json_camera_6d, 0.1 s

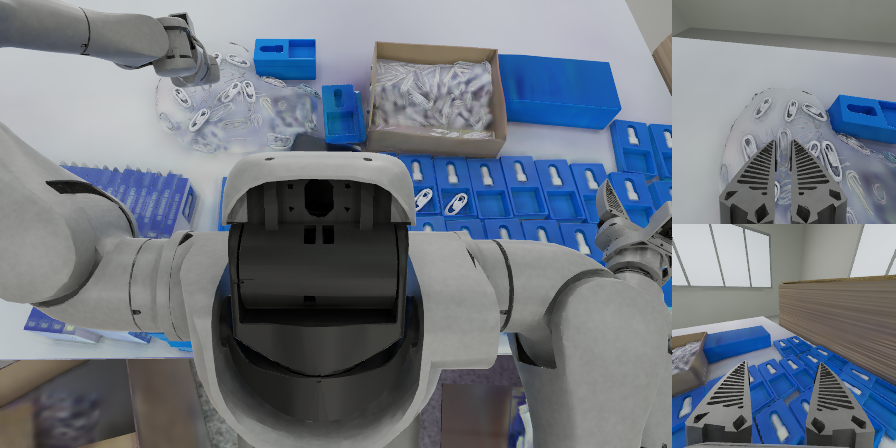R 558 -38 752, 54 -50 68, 81 53 -25, 119. L -325 -360 1013, -14 -18 97, 98 -19 11, 26. Camera 810, 1 -44 -90
{"right": {"position": [0.558, -0.038, 0.752], "rotation": [0.229, -0.683, -0.693, 0.811, 0.527, -0.252], "gripper": 0.119}, "left": {"position": [-0.325, -0.360, 1.013], "rotation": [-0.162, -0.965, -0.204, 0.977, -0.186, 0.105], "gripper": 0.026}}

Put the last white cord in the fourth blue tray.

{"right": {"position": [0.558, -0.038, 0.752], "rotation": [0.229, -0.684, -0.693, 0.812, 0.527, -0.252], "gripper": 0.119}, "left": {"position": [-0.278, -0.333, 0.983], "rotation": [-0.113, -0.973, -0.201, 0.990, -0.128, 0.064], "gripper": 0.019}}
